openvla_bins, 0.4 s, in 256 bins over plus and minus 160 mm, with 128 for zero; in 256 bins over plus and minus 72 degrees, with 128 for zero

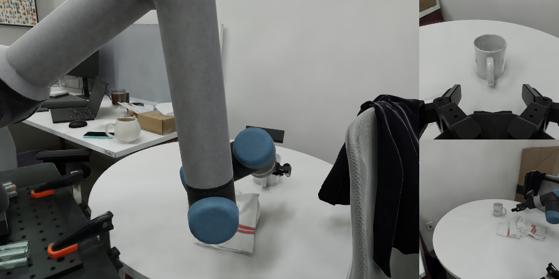R 153 86 780, 24 25 94, 95 15 -29, 85. Camera 429, 5 -95 -32

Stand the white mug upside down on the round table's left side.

128 130 131 128 128 128 255
